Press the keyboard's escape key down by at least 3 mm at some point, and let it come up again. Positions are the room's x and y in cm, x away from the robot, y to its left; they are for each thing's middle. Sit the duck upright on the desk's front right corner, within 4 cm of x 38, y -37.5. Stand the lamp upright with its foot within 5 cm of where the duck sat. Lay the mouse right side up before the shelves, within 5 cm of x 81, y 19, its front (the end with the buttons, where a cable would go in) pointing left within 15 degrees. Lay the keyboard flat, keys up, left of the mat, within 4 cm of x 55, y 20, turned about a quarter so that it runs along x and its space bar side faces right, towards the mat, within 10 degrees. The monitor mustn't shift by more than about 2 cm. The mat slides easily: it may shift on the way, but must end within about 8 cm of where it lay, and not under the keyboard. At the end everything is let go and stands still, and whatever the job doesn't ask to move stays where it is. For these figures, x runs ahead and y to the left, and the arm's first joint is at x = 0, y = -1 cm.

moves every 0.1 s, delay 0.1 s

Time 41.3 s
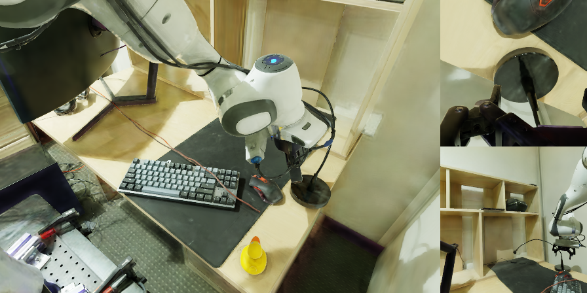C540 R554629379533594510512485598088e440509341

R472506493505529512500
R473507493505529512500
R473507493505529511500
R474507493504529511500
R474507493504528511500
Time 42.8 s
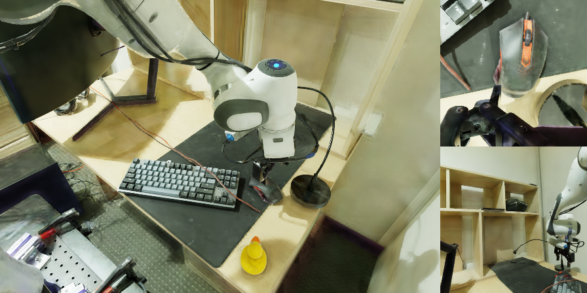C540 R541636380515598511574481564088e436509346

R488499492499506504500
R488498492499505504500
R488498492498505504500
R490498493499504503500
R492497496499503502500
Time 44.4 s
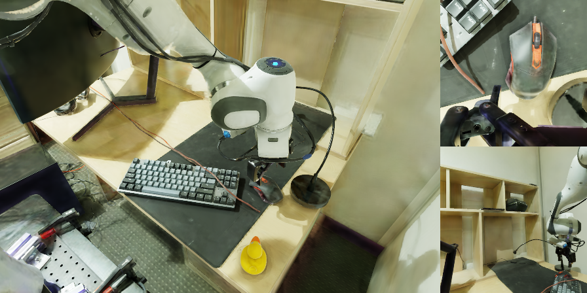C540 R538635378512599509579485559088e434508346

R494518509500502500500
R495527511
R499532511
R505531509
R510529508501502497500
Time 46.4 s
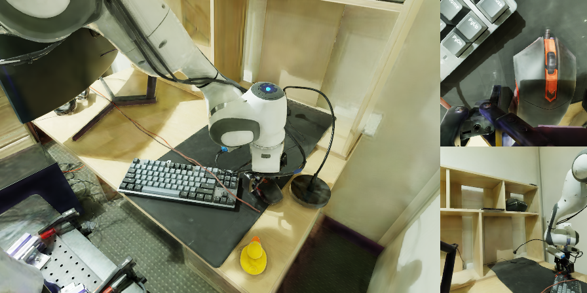C540 R536651382512599508580486558088e439517351

R502500502
hold
R499498500
R498498499
R498499499
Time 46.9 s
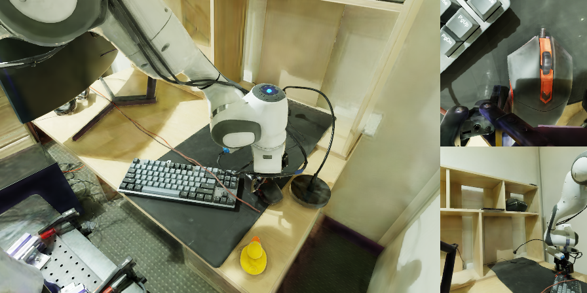C540 R538652382512599509580485558088e439518351

R498499499
R498499499
R498499499
R498499499
R498499499
R498499499
R498499499
R498499499
R498499499
R498499499
R498499500
R498498500
R498498500
R498498500
R499499500500500500460
R499500500500500500460
R499500501500500500460
R500501501500500500460
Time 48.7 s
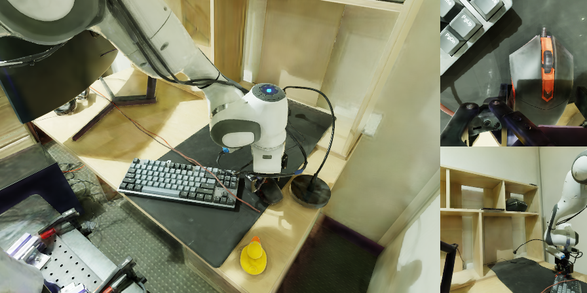C540 R537651382512599509580485558071e439517351

R500500500500500500460
R500501500500500500460
R500501500500500500460
R500501500500500500460
hold
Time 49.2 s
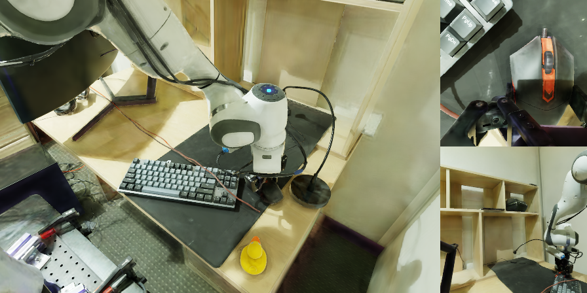C540 R537651382512599509580485558063e439517351

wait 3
R500486500
R500471501
R493466512500499500490
R484464522499498500490
R480470525498497501490
R476481529497498501490
R475489530497499501490
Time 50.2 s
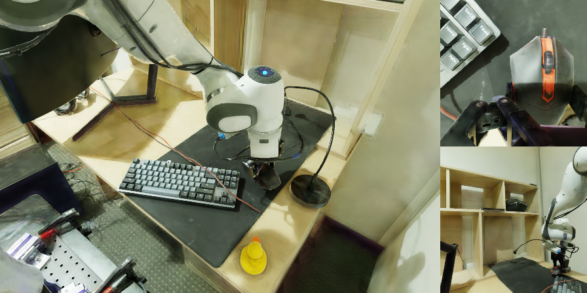C540 R534642390513598512578483560063e434513351

R475495531496499500490
R482496521496500500490
R483496522496500500490
R484496524496500500490
R483495529497500499490
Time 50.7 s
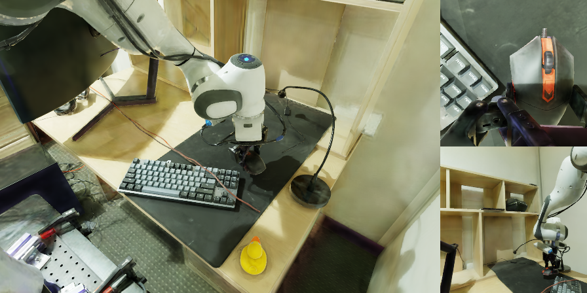C540 R524641403511599512575483564063e429512354

R487495523497500499490
R487496526497500499490
R487496529497500499490
R486496535497499499490
R491496528497500499490
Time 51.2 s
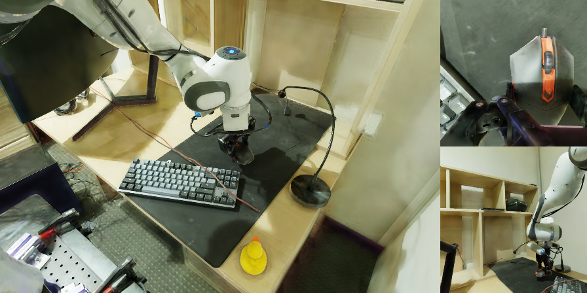C540 R516641414511599513573484566063e424512357

R490498531497500499490
R489500533496500499490
R487501538496499499490
R492502531496500499490
R491503532496500499490
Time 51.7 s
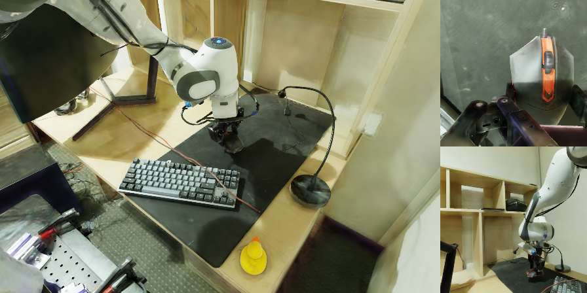C540 R508640426510599513570484569063e420512360

R490503534496500499490
R488502539497499499490
R492502532497500498490
R491502534497500498490
R490503535496500498490
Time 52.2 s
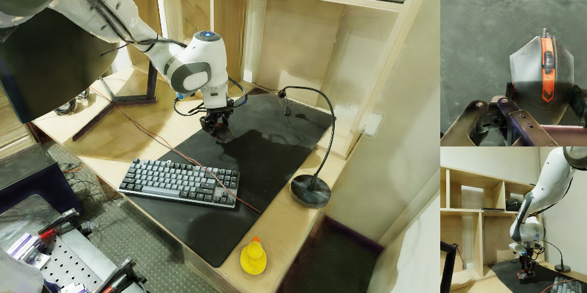C540 R500640438509599514568484571063e417515364

R487502540496499498490
R492502533497500498490
R491503535497500498490
R490503536497500498490
R487503541496499498490
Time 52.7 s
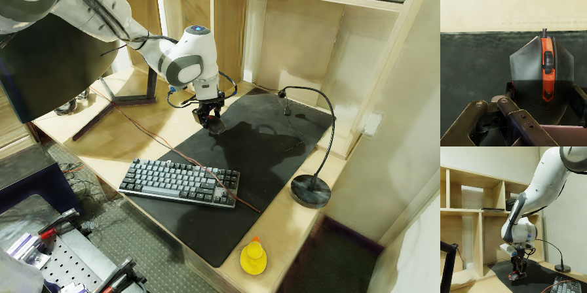C540 R493640450509599514565484574063e414519367

R491503533496500498490
R490503535497500498490
R489504537497500498490
R487503542497499498490
R492503534497500497490
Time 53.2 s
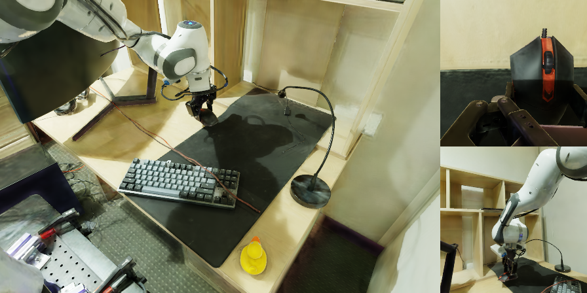C540 R485640462507599514563484576063e412523371

R490503536497500497490
R489504537496500497490
R486504542496499497490
R491504535497500497490
R490505537497500497490
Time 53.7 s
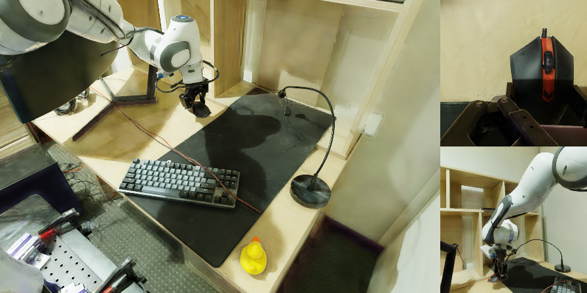C540 R478639475506599514560485579063e411530374

R488506538497500497490
R487506540497499496490
R490514536497500496490
R494521529497501496490
R499525521497501496490
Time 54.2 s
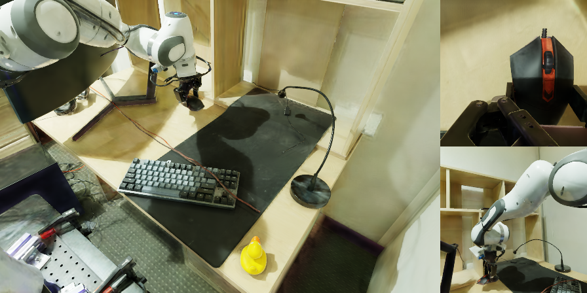C540 R471640487506599514557485581063e411539377

R503525514498502496490
R506522509498502497490
R507517506498502497490
R507513506499503497490
R505511505499503497490
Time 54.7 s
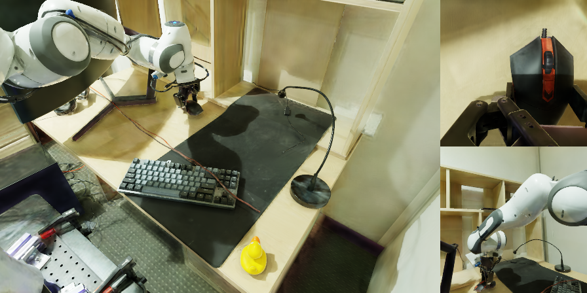C540 R470648490507599513556485581063e412548379

R504510505499503497490
R504511506499502497490
R504510506499502497490
R504508506499502497490
R504506505499502497490
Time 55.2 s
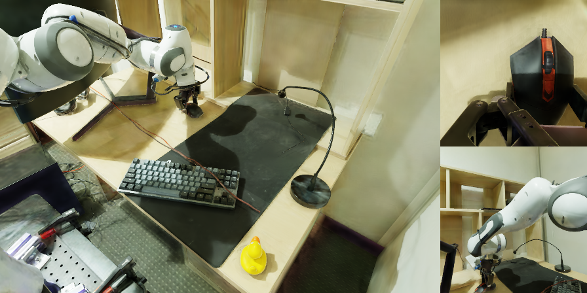C540 R470651490507599513556486581063e412551379

R504504505499503497490
R504503505499503497490
R504502505499503497490
R504502504499502497490
R503502504
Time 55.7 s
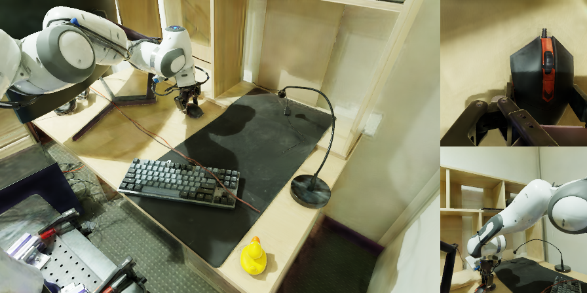C540 R470652490508599512557485581063e413552379

R502500504
R501500503
hold
hold
hold
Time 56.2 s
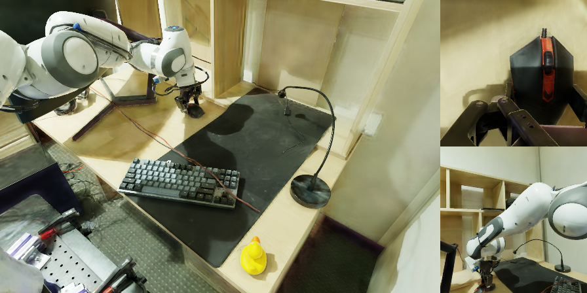C540 R471653491510599512558485580063e413555379

hold
hold
R499500499500500501526
R499499499500500501526
R499499499500500501526
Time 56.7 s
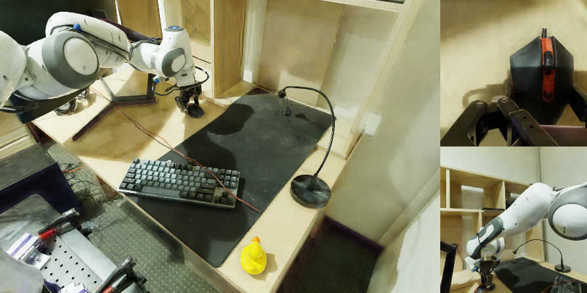C540 R471653491510599512558485580066e414555379

R499498499500500500518
R498484497500500500510
R496471495
R490459484499496500500
R483453472498492500500
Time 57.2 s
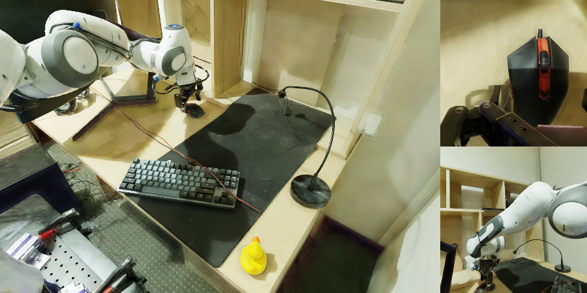C540 R471650492510599513558484580088e413553379

R475463458497486500500
R471476448496481500500
R472489448497482500500
R470496444497481500500
R470498443497480500500
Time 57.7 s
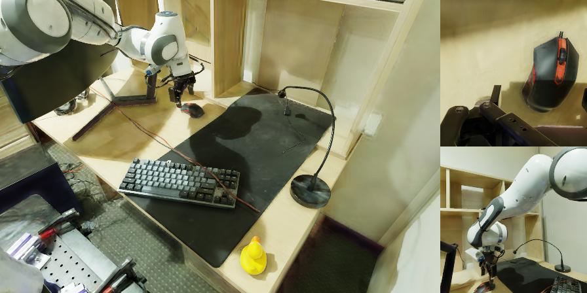C540 R465640483508599511545487589088e407534376

R472497447498481500500
R471495446498481500500
R471494445498480500500
R473494448498481500500
R472494447499480500500
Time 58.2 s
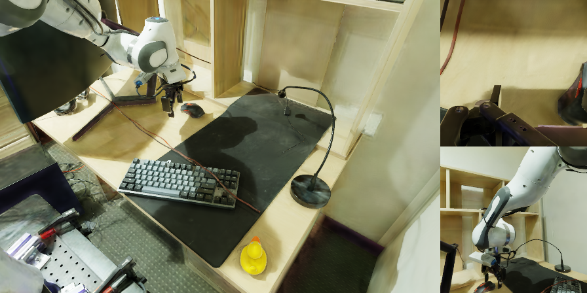C540 R457641469505600508524491597088e403521371

R472494445499479500500
R474494449499481500500
R474494447499481500500
R473494446499480499500
R475494449499481499500
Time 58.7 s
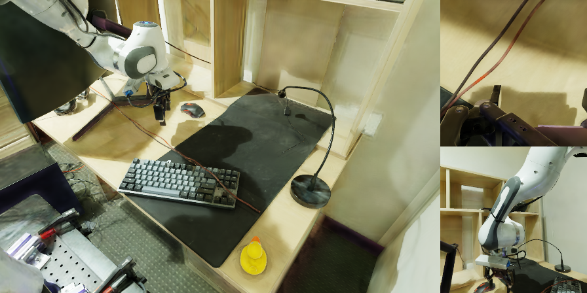C540 R448642455502600506502494600088e401511365

R474494447499481499500
R473494446499480499500
R475495450500481500500
R474495448500481500500
R474495446500480500500
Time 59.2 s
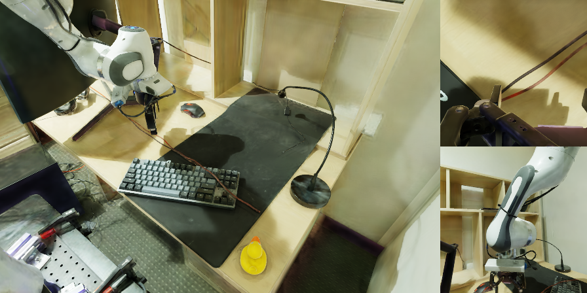C540 R440642442501600503480497598088e400502358

R477495450500481499500
R477495451500482499500
R478495454500483499500
R480495457500484500500
R482496461500486500500
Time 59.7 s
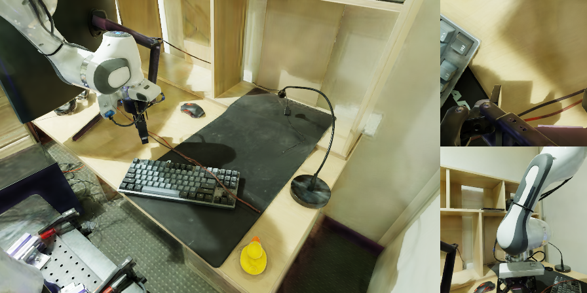C540 R433642429500600500460500592088e399496351

R487496469501490500500
R490496473501491499500
R491497475501492499500
R491497476501492499500
R491497477502493499500
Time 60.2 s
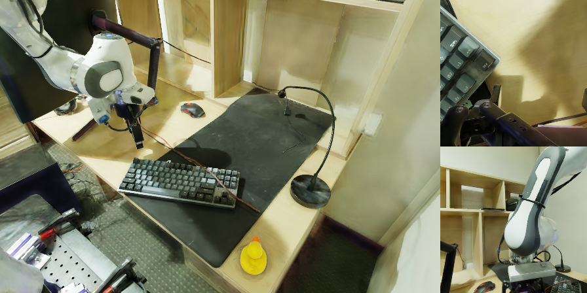C540 R429642422500600499451501587088e398493347

R491497478502493500500
R491497478502493500500
R492498479501494500500
R494498482501495499500
R496498484502496499500
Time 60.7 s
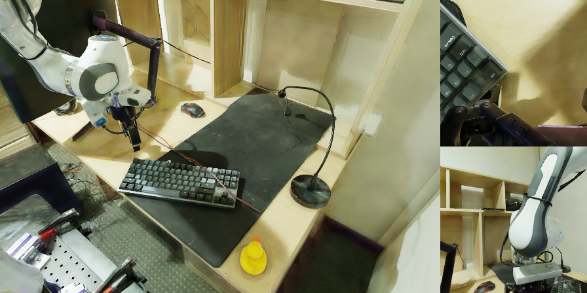C540 R427642418500600498446501584088e398492345

R497498486502497499500
R497498487502497500500
R497497488502497500500
R497497488
R497498488
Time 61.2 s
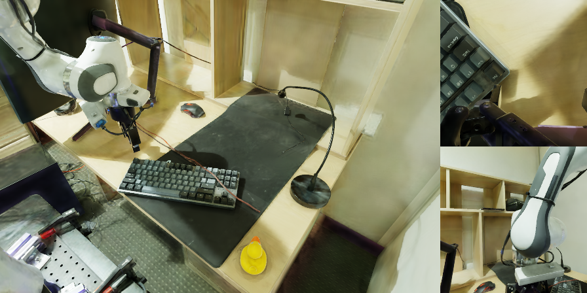C540 R427641417500600499444501583088e398491344

R497499490
R498499494
R500500498
hold
R502501501
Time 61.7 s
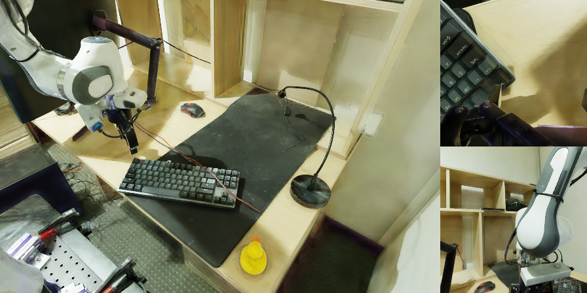C540 R425641414500600500443500582088e397490341

R501502502
R501502502
R500502502
R500502502
R501502502
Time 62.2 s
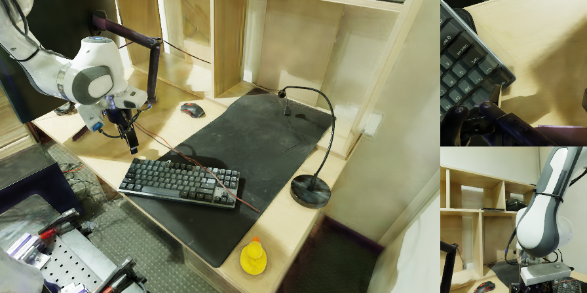C540 R426640414500600500443500582088e397490341

R501502502
R501502501
R501502501
R501502502
R501501502
R501501502
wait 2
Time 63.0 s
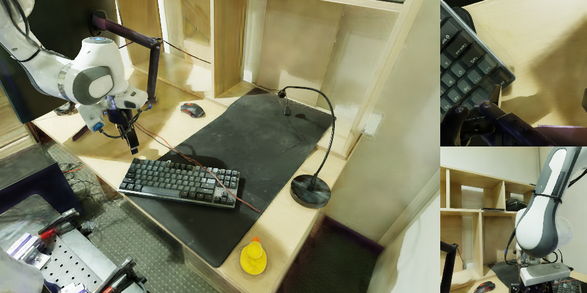C540 R426641415500600500443500582088e397490342

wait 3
R500502500
R500505501
R500507501
R500509502
R500510502
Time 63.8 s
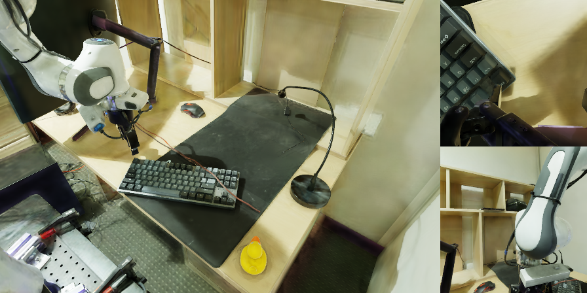C540 R426642415500600500443500582088e397491343

R499510502
R499509502
R498507503
R498506503
R497506503
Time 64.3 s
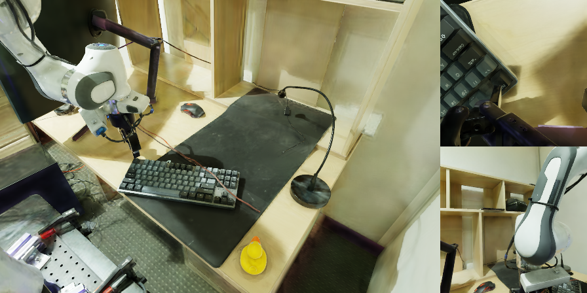C540 R427645415501600499443501582088e397492346

R497506502
R498506502
R498506502
R498506502
R498506502
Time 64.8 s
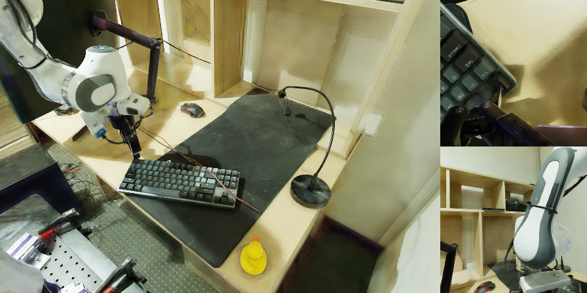C540 R426647415501600499443501582088e397493347

R499506502
R499506502
R499506502
R499507501
R499508501
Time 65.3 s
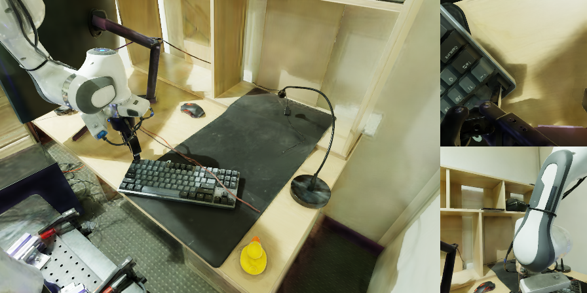C540 R426648415501600499443501582088e397494348

R500500500
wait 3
R500494500
R500488500
R499474499
R499461498
R499464496
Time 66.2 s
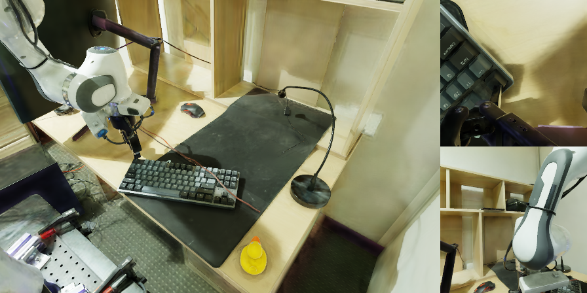C540 R427646416501600501443500582088e397493347

R498472493
R496483491
R495492489497501499500
R496495488496501499500
R496496490497501499500
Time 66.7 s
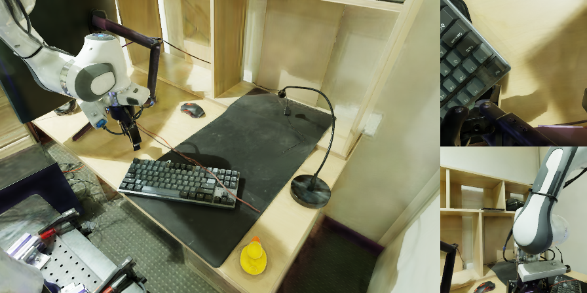C540 R427639417500600501442499582088e397490342

R498495494
R499496497
R500497499
hold
hold
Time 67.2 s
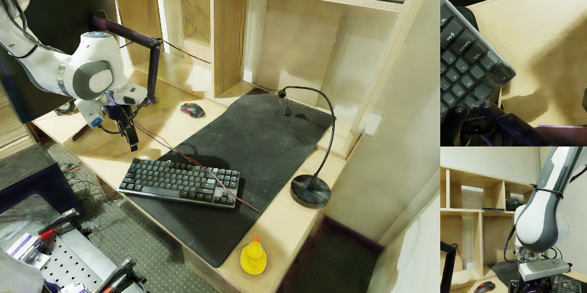C540 R426638415501600499443501582088e397489340

hold
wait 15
R506501500500503500500e503501501
R520502497499510500500e509502502
R542503490497519500500e519504503
R564504481496529500500e530506502
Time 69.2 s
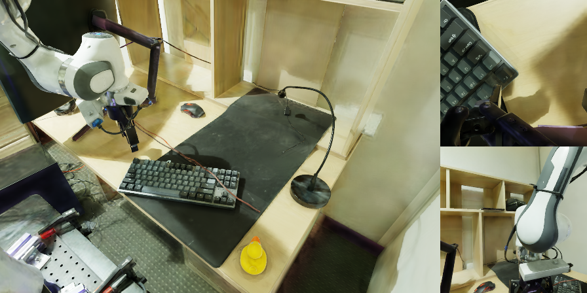C540 R428638414501600498447502585088e399489340

R579505472494537500500e540507500
R586506464493541500500e545508497
R584506459493542499500e546509494
R575506460494540499500e543509491
R559505465495534499500e537508491
